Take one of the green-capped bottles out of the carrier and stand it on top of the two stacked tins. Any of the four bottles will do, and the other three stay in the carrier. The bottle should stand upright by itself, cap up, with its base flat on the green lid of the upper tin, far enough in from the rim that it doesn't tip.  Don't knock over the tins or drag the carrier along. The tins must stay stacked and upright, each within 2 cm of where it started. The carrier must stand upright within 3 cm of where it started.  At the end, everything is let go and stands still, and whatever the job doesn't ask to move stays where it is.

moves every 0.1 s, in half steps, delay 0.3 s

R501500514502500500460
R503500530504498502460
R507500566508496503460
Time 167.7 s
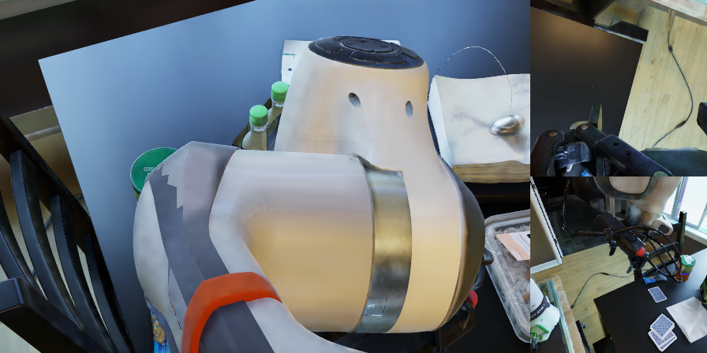C553 R501653300486594469426469440088e526547209

R510500597513494505469
R514502635519492508478
R515504663521490512487
R517506681526486513500
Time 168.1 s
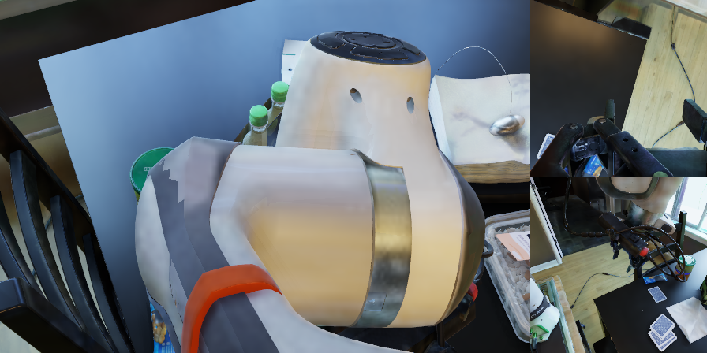C553 R502653305486595472427471439057e524547212

R520508691530484513500
R521512695534484513500
R523514695536482512500
R523516695536482512500
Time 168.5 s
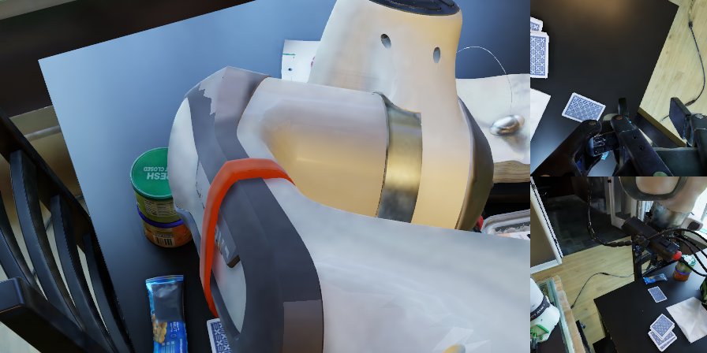C553 R504653328480597485431475431044e520547224

R525516694536482512500
R527520696536482512500
R529522696535482510500
R527530694533484511500
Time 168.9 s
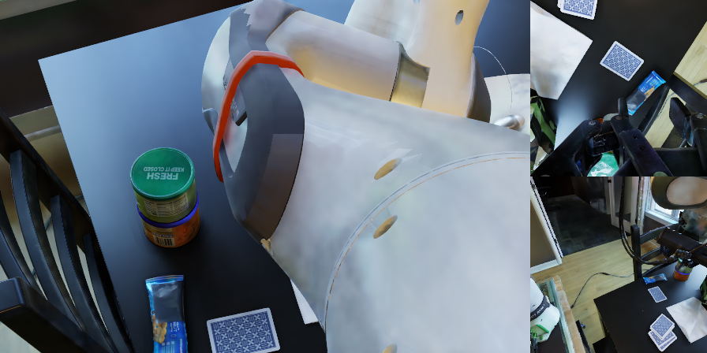C553 R507655354473596501438484423044e514551240

R523534693529484509500
R515538677525488507500
R510542666521490506500
R501542641512492503500
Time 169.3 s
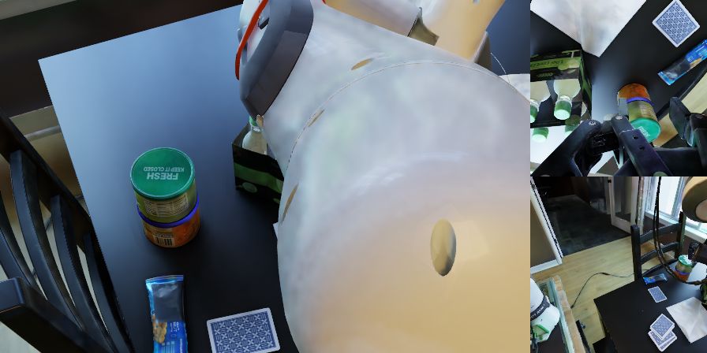C553 R511658379467593515444493417044e510559257

R497540621508494503500
R494532591506494501500
R491524569504494504500
R493510545502496504500
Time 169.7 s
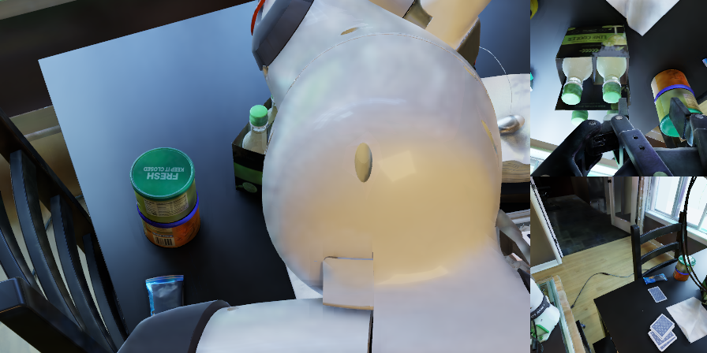C553 R512665398465591521447499415044e510570271

R493498529500496504500
R494490519501496506500
R495488513501498506500
R495488511
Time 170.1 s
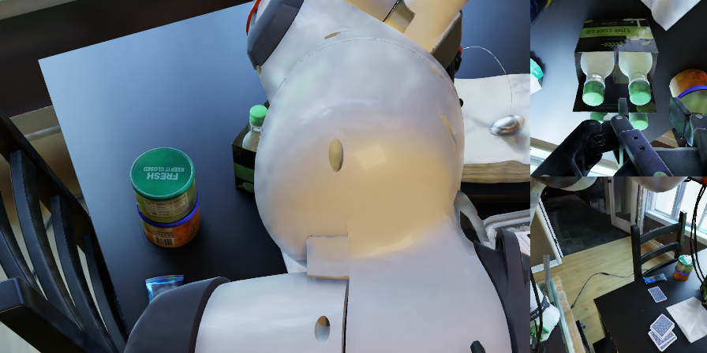C553 R512670405466592521448500415044e510577278

R495490509
R495492509
R497496506
hold
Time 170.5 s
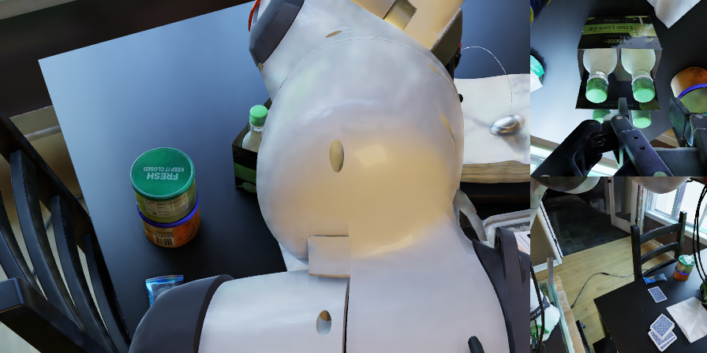C553 R511668406465591521448500415044e510578278

hold
hold
hold
hold
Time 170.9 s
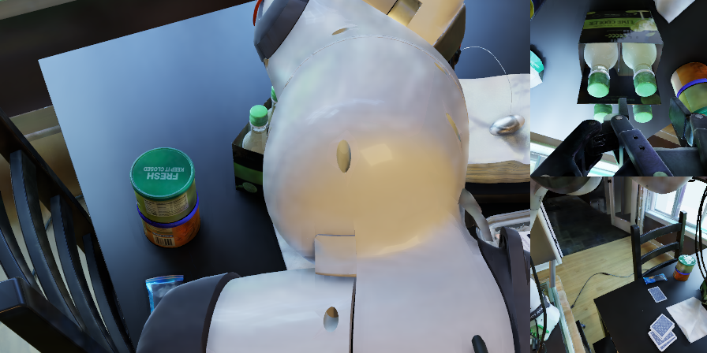C553 R511668407463591521448499415044e511579279

hold
R498512496
R495524492
R488542497500498500500
R486552499502496498500
R484554504
R493538507
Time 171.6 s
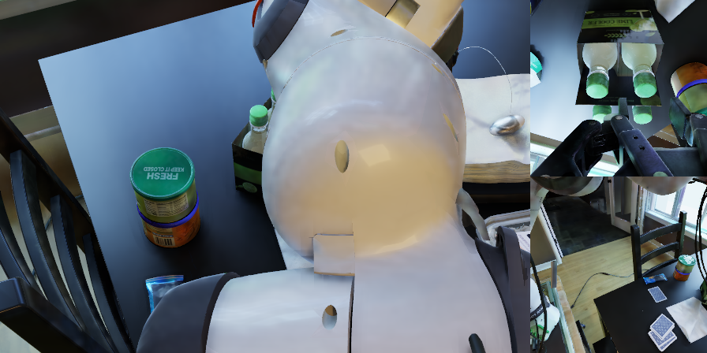C553 R510670406463591520449498414044e510580280

R495530509
R495524509
R495520511
R495520511
